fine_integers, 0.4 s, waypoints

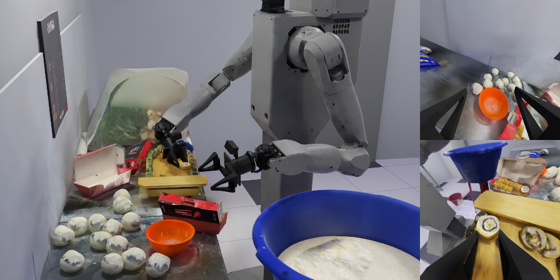R 422 -123 115, -19 87 -45, 98 16 -10, 35. L 492 372 278, 98 6 -19, 11 -96 27, 89. Camera 972 1695 919, -32 -88 -34, -94 35 0
42237,-12256,11472,-14283,-15790,-7608,3549,49199,37153,27772,22850,3932,19020,8941

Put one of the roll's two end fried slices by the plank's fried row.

42307,-12068,10072,-14226,-15697,-7673,3364,49183,37098,27718,22818,3942,19055,8941
